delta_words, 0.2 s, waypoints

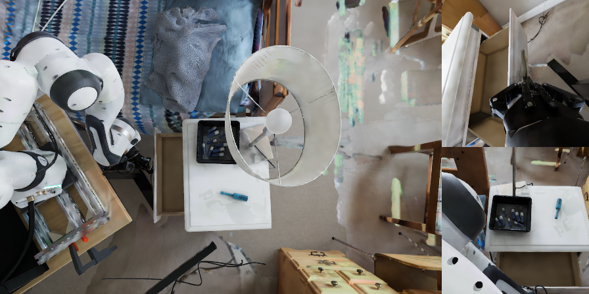R -312 1262 27, 47 72 -52, -85 53 -4, 9. Camera 1230, 0 99 11, 100 0 0

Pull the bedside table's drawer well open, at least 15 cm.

R left 6 down 3 near 2 tipnear 1 open 13
